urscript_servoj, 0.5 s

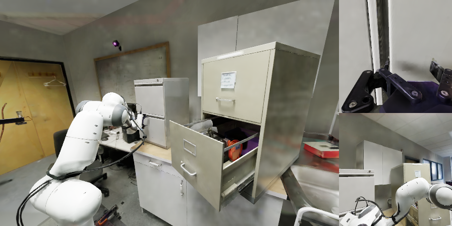R joints 14 31 20 -92 -113 135 30, 776 337 278, 96 -13 -25, -25 4 -97, 80. Camera -86 -492 638, 81 53 -24, 54 -84 -5
servoj([0.2405, 0.5357, 0.3555, -1.6093, -1.9779, 2.3602, 0.5182])
rq_move(21)

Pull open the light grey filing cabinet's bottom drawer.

servoj([0.2379, 0.5993, 0.3481, -1.5126, -1.9624, 2.3875, 0.4508])
